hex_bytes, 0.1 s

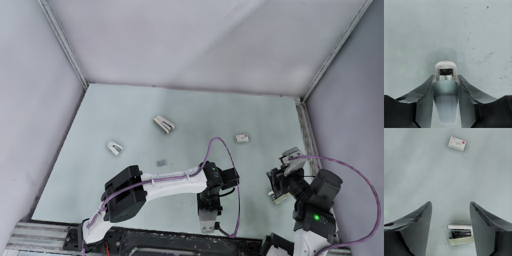R 298 724 303, -29 42 86, 91 -15 38, 49. L 81 887 250, 7 98 -17, -100 7 -5, 27. Camera 938, 2 84 54, 100 -2 0

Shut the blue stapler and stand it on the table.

8008008008008008006E57FC7FF8207F9804802CDD
